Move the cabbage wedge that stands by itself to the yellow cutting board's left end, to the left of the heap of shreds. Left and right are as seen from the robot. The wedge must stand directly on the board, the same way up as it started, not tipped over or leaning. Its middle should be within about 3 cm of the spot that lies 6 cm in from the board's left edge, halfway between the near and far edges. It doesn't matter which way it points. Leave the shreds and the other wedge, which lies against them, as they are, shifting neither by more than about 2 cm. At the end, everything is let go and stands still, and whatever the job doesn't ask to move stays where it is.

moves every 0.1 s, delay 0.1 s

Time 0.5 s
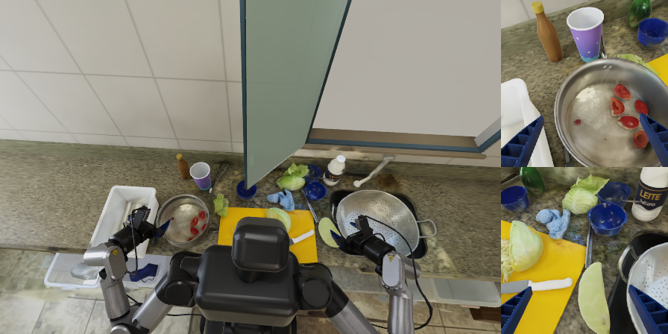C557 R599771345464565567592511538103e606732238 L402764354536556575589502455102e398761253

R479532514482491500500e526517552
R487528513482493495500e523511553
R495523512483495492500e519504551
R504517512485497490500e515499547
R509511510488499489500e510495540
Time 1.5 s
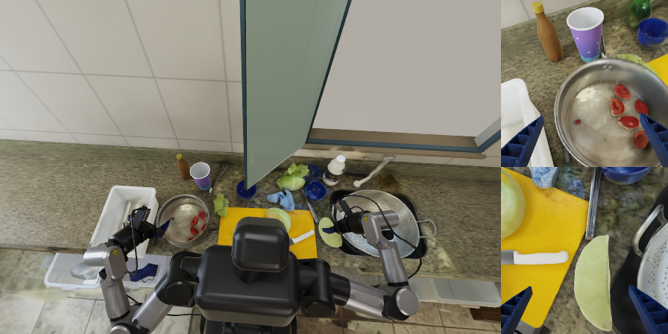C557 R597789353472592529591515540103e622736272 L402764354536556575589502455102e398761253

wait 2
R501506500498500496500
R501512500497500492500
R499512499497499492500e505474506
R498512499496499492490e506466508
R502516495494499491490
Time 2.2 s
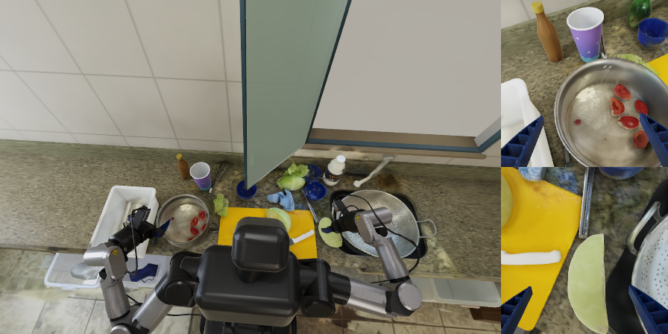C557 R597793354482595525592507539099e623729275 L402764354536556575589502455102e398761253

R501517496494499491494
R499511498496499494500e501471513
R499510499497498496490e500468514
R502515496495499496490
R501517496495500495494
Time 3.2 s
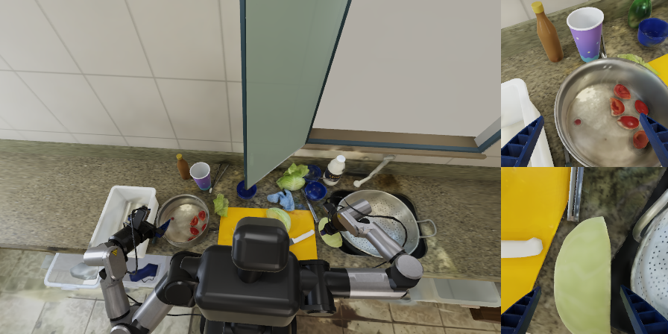C557 R598806353498599511592498540084e624718288 L402764354536556575589502455102e398761253

R497514501498500500500e499508509
R500510500
R499510501
R499513500
R498510499499501500460
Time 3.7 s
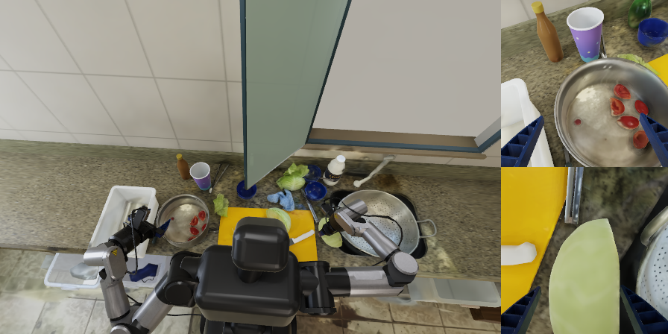C557 R598812353498600509591498540084e623722291 L402764354536556575589502455102e398761253

R498504500499501500460e499499503
R499500501500500500460e500495502
R499499500500500500460
R499500500500500500460
R499500500500500500460
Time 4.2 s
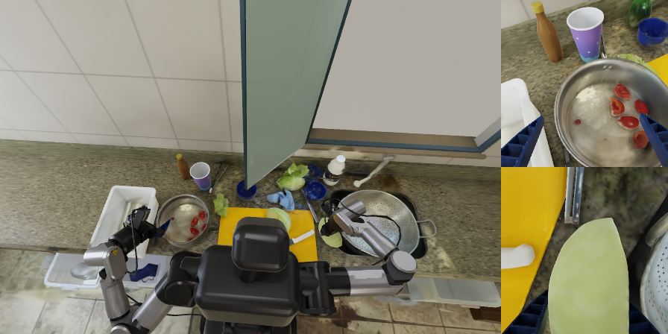C557 R598814353499600508592498540056e623723292 L402764354536556575589502455102e398761253

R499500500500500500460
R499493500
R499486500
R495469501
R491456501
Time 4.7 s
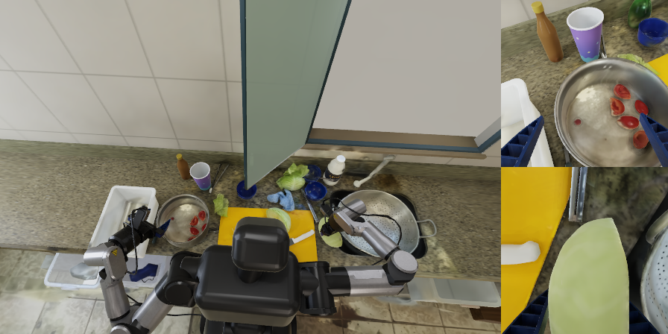C557 R597810352498600508592499540055e623720292 L402764354536556575589502455102e398761253

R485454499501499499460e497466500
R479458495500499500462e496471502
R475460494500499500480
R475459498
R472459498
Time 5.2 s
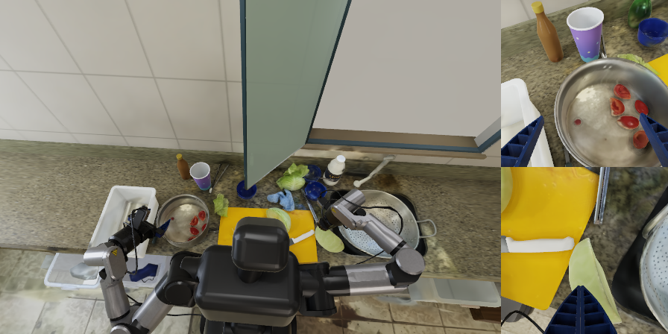C557 R587789351498600508592499539000e622708292 L402764354536556575589502455102e398761253

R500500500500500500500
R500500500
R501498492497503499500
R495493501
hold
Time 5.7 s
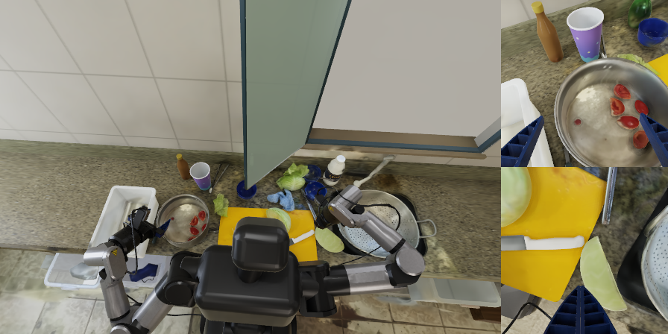C557 R583783350499600508592498539000e622708294 L402764354536556575589502455102e398761253

hold
hold
hold
hold
hold
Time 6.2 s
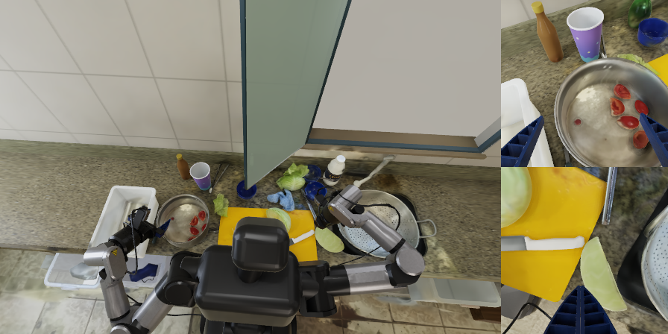C557 R583783350499600508592498539000e622708294 L402764354536556575589502455102e398761253

hold
hold
hold
hold
hold
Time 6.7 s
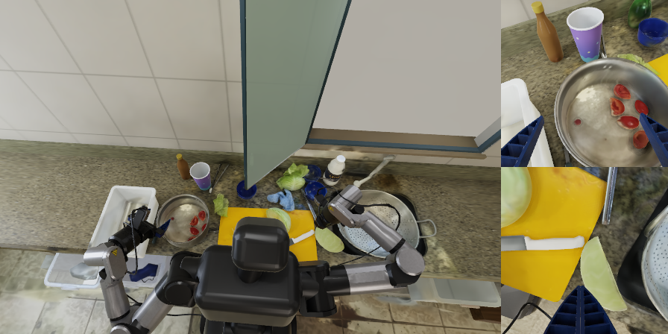C557 R583783350499600507592498539000e622708294 L402764354536556575589502455102e398761253

hold
hold
hold
hold
hold
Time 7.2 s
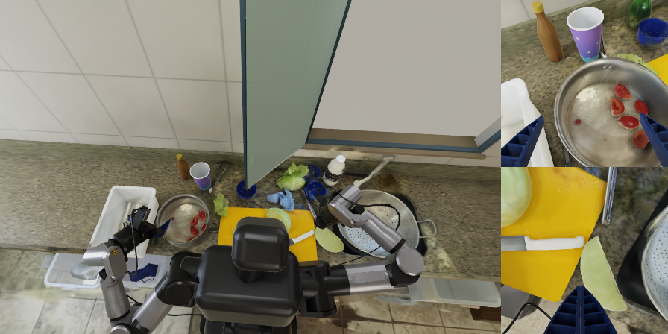C557 R583783350499600507592498539000e622708294 L402764354536556575589502455102e398761253

hold
hold
hold
hold
hold
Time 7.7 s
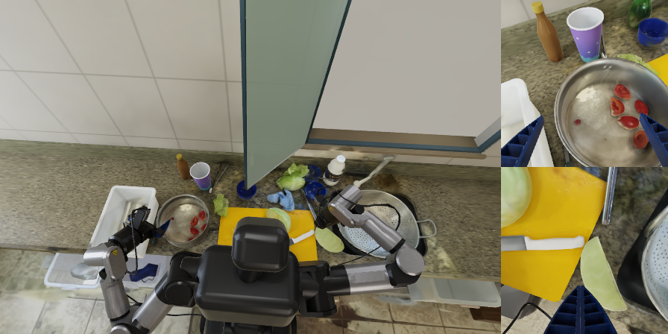C557 R583783350499600507592498539000e622707293 L402764354536556575589502455102e398761253

hold
R505500497500495500540
R510501494499491499540
R510501494499494499540
R509503495499494500540e496479492
R512504494499492499540
R514504493499492498532
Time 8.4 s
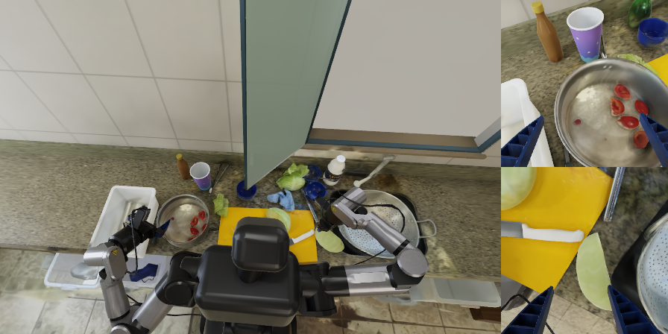C557 R587783348498600507586499551066e620701290 L402764354536556575589502455102e398761253

R512506493499492499516
R512509492499492499505
R512510492499493499500
R508506494499496499500
R506508495499497499500
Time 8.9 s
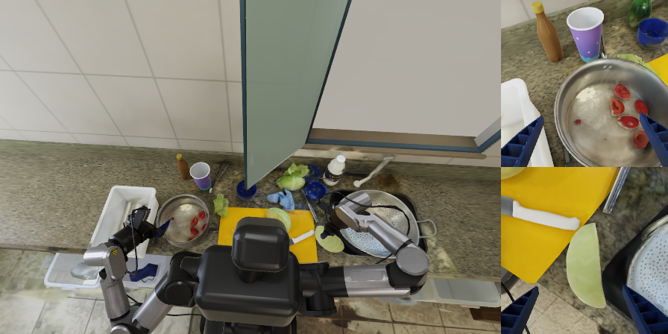C557 R592787345499600506578497563089e618692288 L402764354536556575589502455102e398761253

R506511496499495500500
R506514494498495500500
R505510496499497500500
R502511497
R503513498
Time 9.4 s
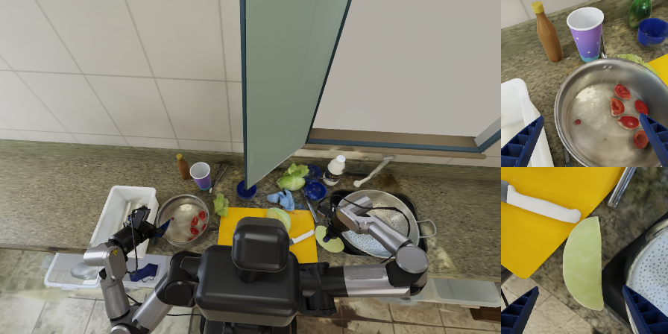C557 R595792344499600505573498568089e618694288 L402764354536556575589502455102e398761253

R502516497499499500500
R501516497
R500512497
R500512498
R500514499
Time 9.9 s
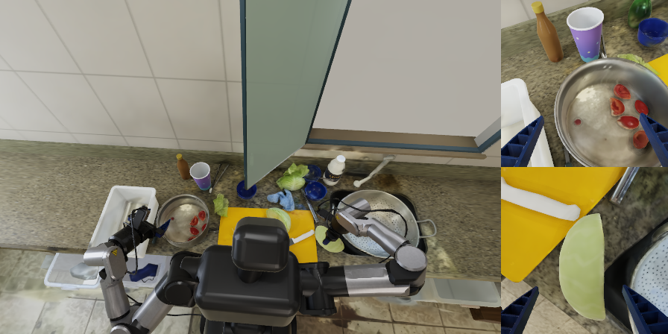C557 R596798343499600504572498569089e620698289 L402764354536556575589502455102e398761253

R499516499
R499515499
R499514498
R500513498
R500509498
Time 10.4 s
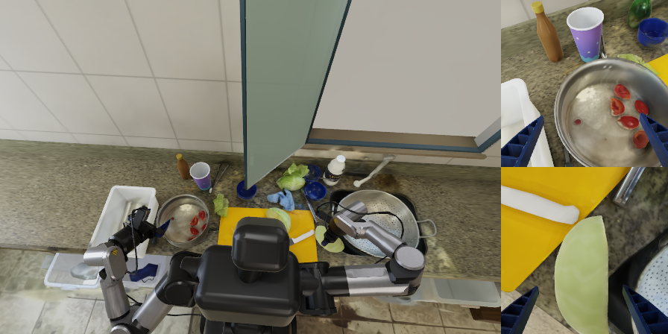C557 R596805344499600504572498569089e622704290 L402764354536556575589502455102e398761253

R500508498
R500509498
R500510498
R500509498
R500508498
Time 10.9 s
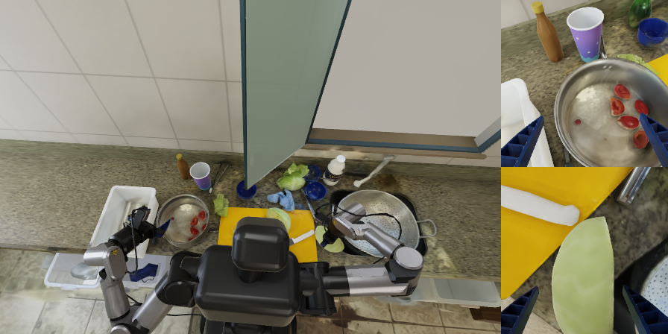C557 R596809344499600504572498569089e622708290 L402764354536556575589502455102e398761253

R500508498
R500507498
R500506498
R500506499
R500505499
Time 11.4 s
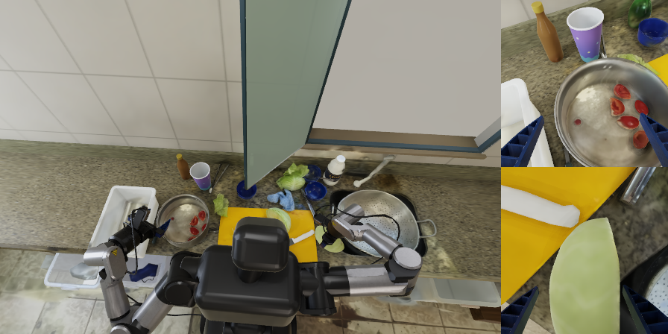C557 R596812344499600504572498569089e623711290 L402764354536556575589502455102e398761253

R500505498
R501503499
R500504499
R500504499
R500504498
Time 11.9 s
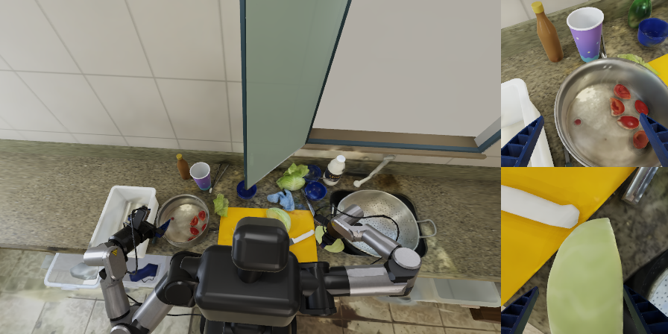C557 R596814343499600504572498569089e623713291 L402764354536556575589502455102e398761253

R500504499
R500505499
R500505499
R500505499
R500505499
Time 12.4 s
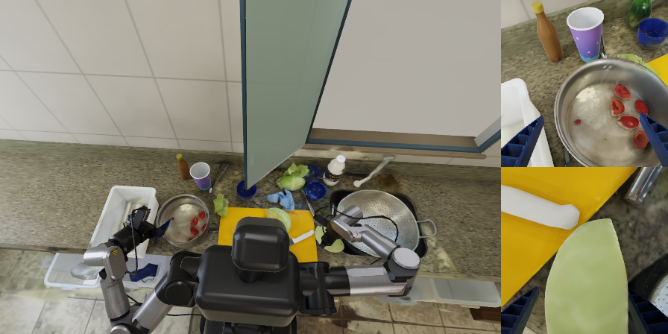C557 R596815344499600504572498569089e623714291 L402764354536556575589502455102e398761253

R501503498
R501501498500500500460
R500501499500500500460
R500500499500500500460
R500500499500500500460
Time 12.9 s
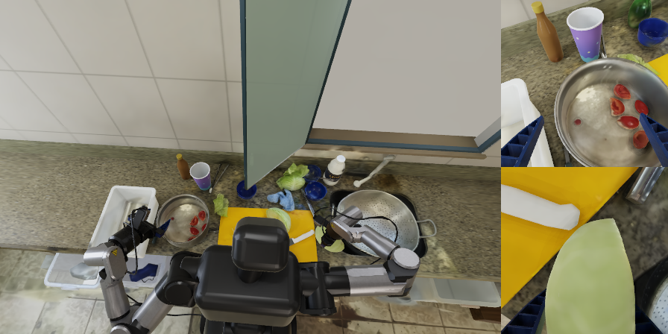C557 R596816343499600504572498569059e623715291 L402764354536556575589502455102e398761253

R500500499500500500460
R500500499500500500460
R500500499500500500460
hold
hold
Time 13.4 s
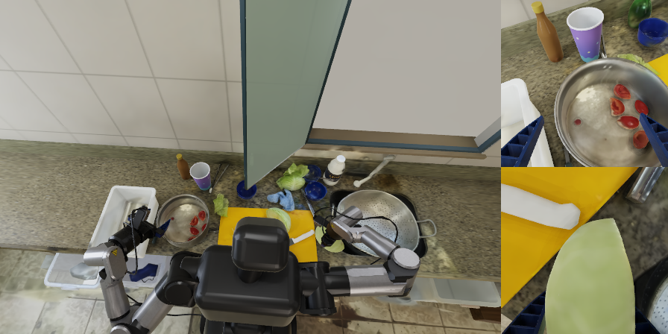C557 R596816343499600504572498569057e623714291 L402764354536556575589502455102e398761253

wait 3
R500496500
R500492500
R499483503
R497477504
R491467507
R486460509
